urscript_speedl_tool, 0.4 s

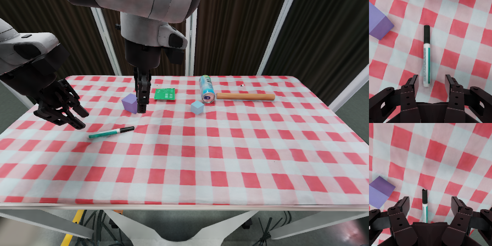R -120 242 324, -23 97 -7, 27 0 -96, 64. L -284 272 285, 27 96 6, 27 -2 -96, 42. Camera 369, 1 71 70, 100 -1 0

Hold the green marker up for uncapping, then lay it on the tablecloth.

speedl(in_tool([-0.010, -0.001, 0.014, 0.00, 0.00, 0.00]), a=5) # right
rq_move(62) # right
speedl(in_tool([-0.001, 0.000, 0.009, 0.00, 0.00, 0.00]), a=5) # left
rq_move(130) # left
